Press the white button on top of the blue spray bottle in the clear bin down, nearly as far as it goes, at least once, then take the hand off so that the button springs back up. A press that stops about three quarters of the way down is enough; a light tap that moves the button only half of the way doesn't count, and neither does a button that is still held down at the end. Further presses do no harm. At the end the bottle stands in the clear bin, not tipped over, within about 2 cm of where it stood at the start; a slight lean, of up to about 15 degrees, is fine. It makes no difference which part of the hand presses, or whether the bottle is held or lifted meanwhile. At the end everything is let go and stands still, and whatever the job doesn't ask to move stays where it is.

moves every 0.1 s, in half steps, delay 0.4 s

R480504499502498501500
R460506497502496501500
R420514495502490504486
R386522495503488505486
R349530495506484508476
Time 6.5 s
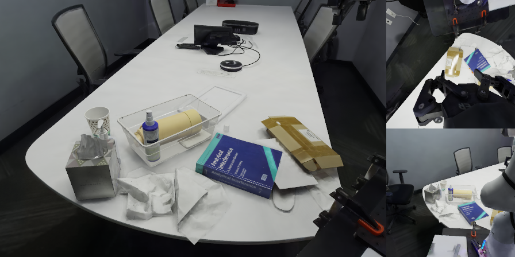C536 R604541423512598486411504454088e636440324

R328536495506484508485
R315538497507482511473
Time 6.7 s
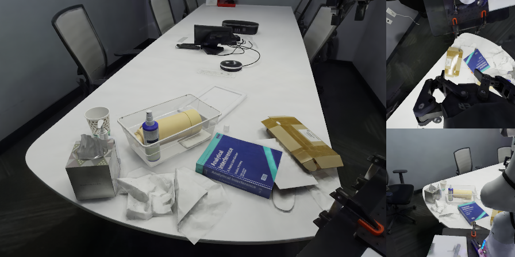C536 R601541423512598486412504452086e635440324

R311540499505484510482
R310540503505484510477
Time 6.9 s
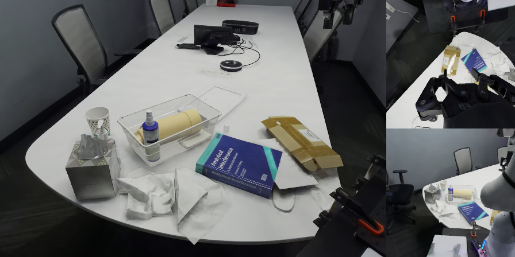C536 R592543421512599488415504448074e633440325

R309542505505484510486
R308544507505482510474
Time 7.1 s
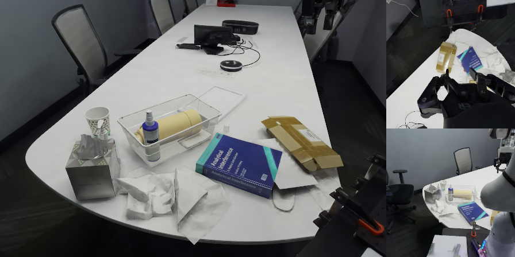C536 R578546420510599491418503443057e630441327

R308546507505482510484
R306550505504482511474
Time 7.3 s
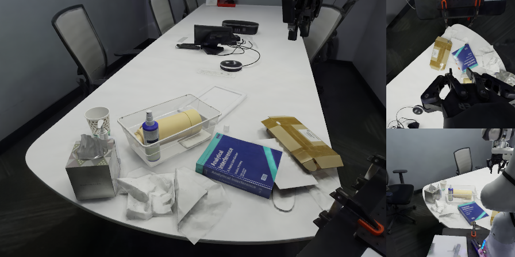C536 R565549418509599493421502438047e625442330

R306552505504484511480
R306558505504484511483
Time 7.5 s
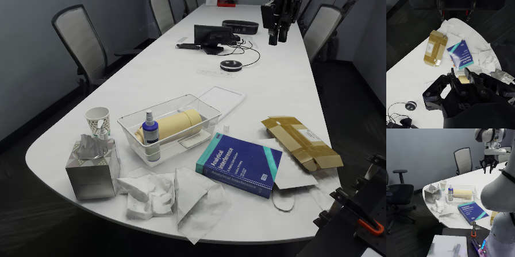C536 R552552418507600495425502434034e620444334

R305560507504484511492
R306566508505482510493
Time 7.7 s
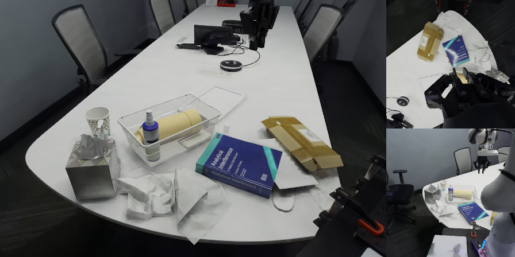C536 R538555417505600497430502429018e614446338

R308570509505482510500
R324572512506484508500
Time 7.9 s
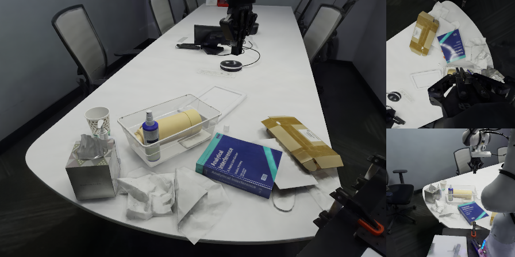C536 R525559415503600498434501425007e607450342

R338572517508484506500
R365566519508488506500
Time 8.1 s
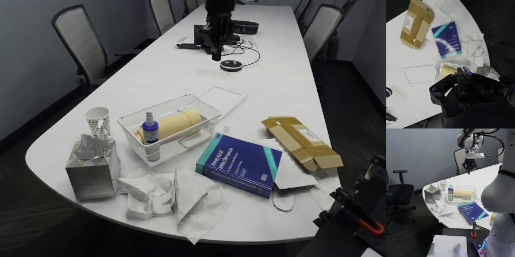C536 R512563414500600499438499422000e601454346

R387558522508490506500
R415542522507492504500
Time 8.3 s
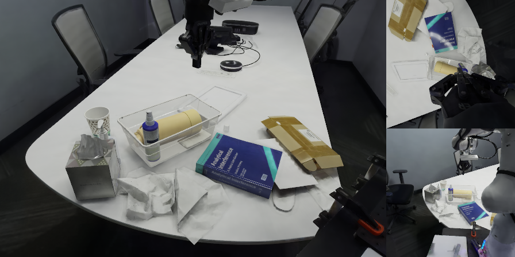C536 R499568413498600499442498419000e593460349

R435530521506494502500
R458514519506496502500
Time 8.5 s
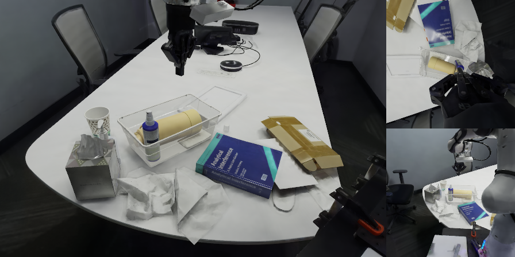C536 R488575412496600500446498416000e586468352

R473506516
R483500514
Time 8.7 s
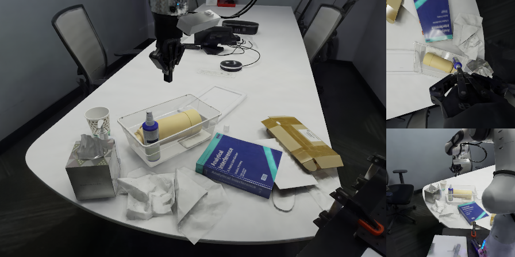C536 R483578412495600501447498415000e583471353

R487498512
R488498511
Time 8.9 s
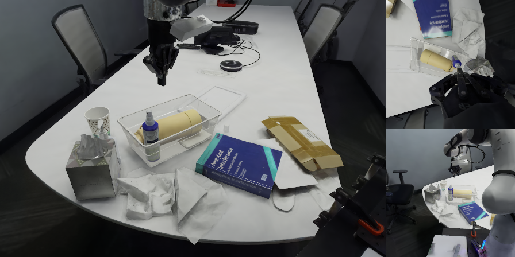C536 R480580413495600502448499414000e581474354

R489500509
R491502508
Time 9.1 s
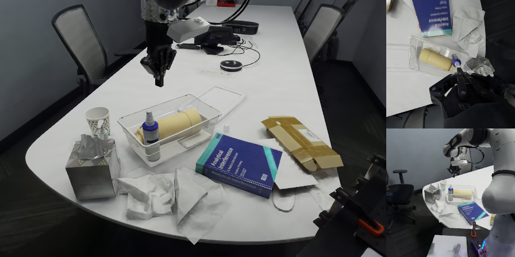C536 R479580413494600502448499414000e581475354

R493502505
R497502503
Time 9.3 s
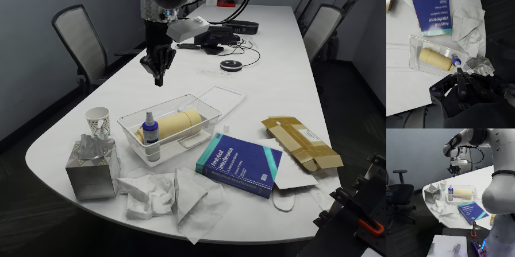C536 R479580414494600502449499414000e580475354

hold
hold
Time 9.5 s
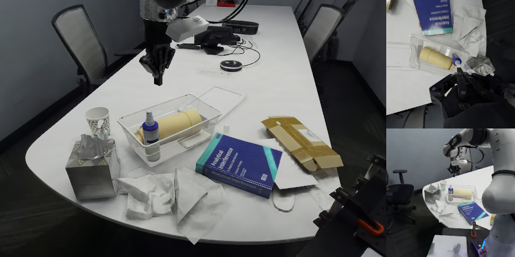C536 R478580415494600503449500414000e580476354

hold
hold
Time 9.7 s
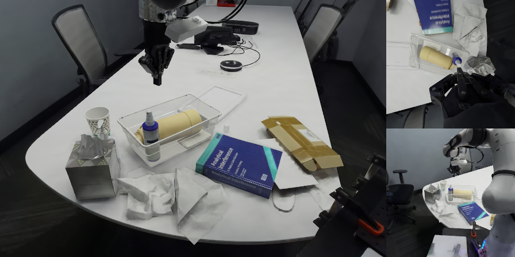C536 R478580415494600503449500414000e580476354

hold
hold
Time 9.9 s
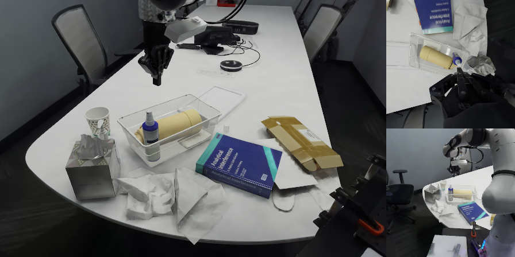C536 R477580415494600504449500414000e580476354

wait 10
R489516498
R474534496500502500500
R460568497502502501500
R446598499502502504500
R449604504503500505500
R454600511505500507500
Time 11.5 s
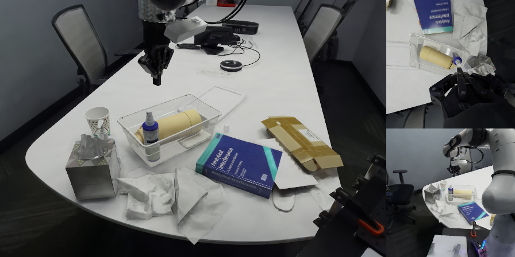C536 R477582414494600503448500414000e579477355

R463574516505500507500
R469550518506502508500
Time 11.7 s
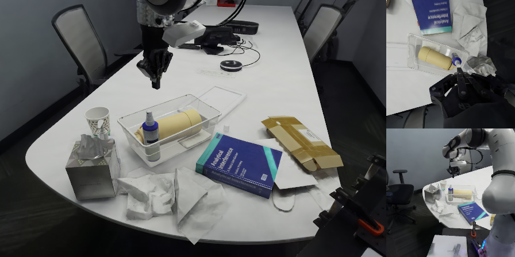C536 R476585413495600503448500415000e577480355

R474526518505502507500
R477512515505500507500
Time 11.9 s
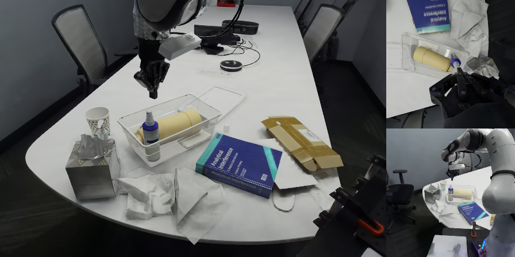C536 R474595412495600502448499414000e575485356

R480506514506500505500
R481506513506500505500
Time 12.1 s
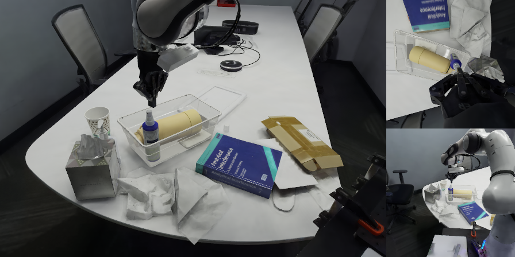C536 R473598413494600502448499415000e574487357

R481508513505500504500
R482508511505500504500
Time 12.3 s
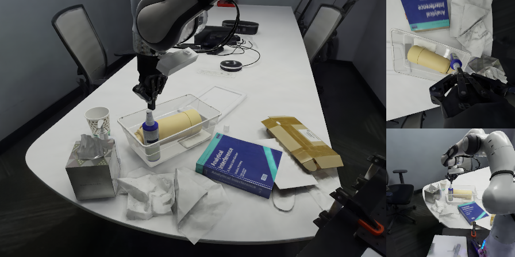C536 R472599413494600503448499415000e573488357

R485508511
R491508508
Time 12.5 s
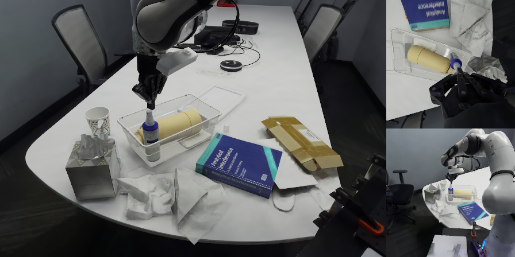C536 R472599413494600503448499415000e573488357

R493504505
hold
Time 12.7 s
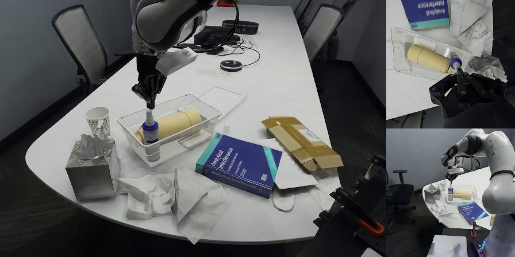C536 R471599414493600504448500415000e573489357

hold
hold
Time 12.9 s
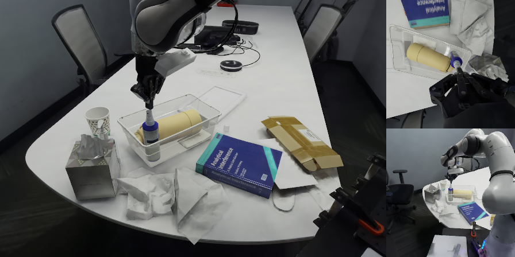C536 R470600414492600505448500415000e573490357

hold
R504500498
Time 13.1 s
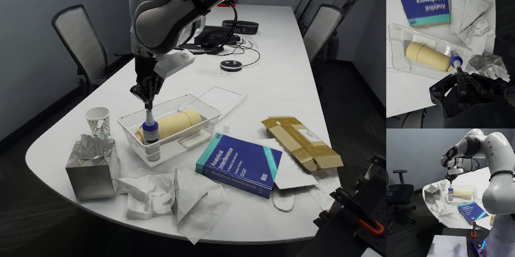C536 R470600415492600505448500415000e572491357

R504500498
R504500498
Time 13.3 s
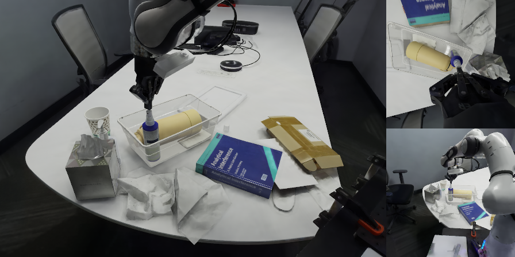C536 R469600415492600505448500415000e572491357

R504500498
R503500497
R503500497
R503500497
R503500497
R503500497
R503500497
R503500497
R503500497
R503506497
R503512497
R503514497
R501518498
R500520500
R499518502
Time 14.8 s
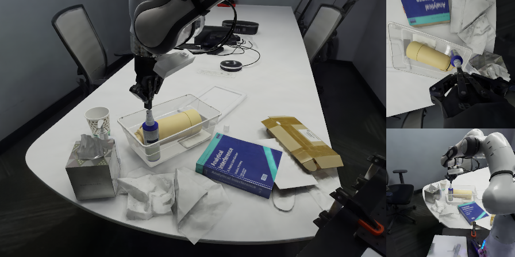C536 R470601415492600505448500415000e572491357

R497522500
R497528500
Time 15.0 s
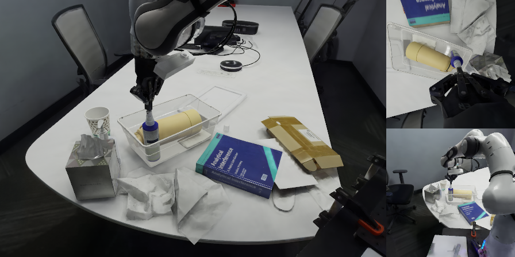C536 R470601415493600505448500415000e572491357

R497530500
R497536500
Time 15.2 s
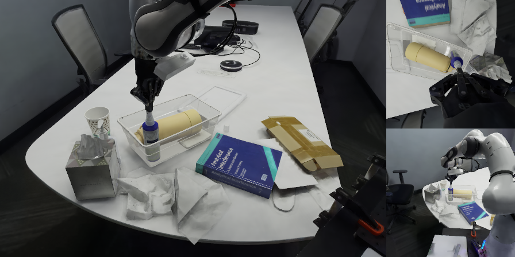C536 R470602414493600505448500415000e572491357

R497542500
R496544502
R496546502
R495546503
R495544503
R496550505
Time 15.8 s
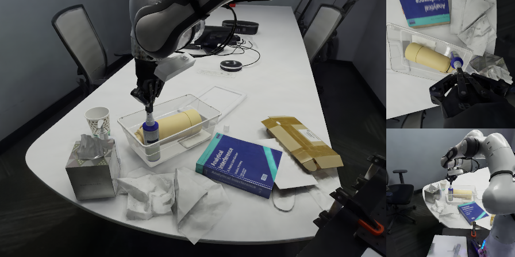C536 R470603414493600504448500415000e572492357

R496556505
R497558503
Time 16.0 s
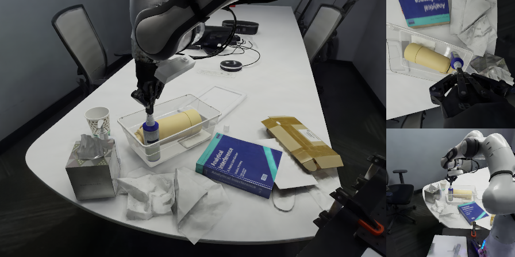C536 R470604414493600505448500415000e572492357

R500500500
R500500500
hold
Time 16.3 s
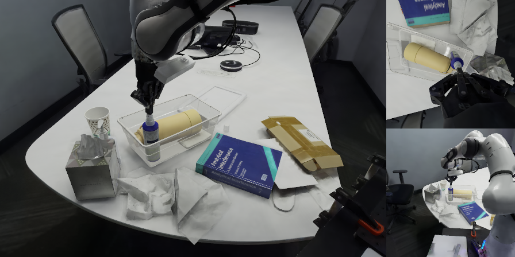C536 R470604414493600505448500415000e571493357

hold
R503492497
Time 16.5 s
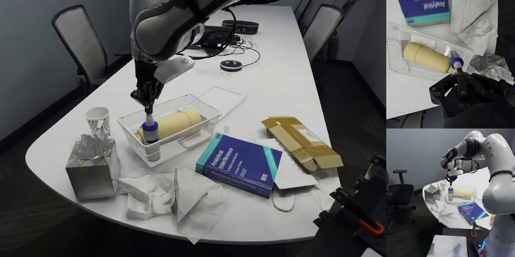C536 R470604415492600505448500415000e571493357

R503478497
R505452497
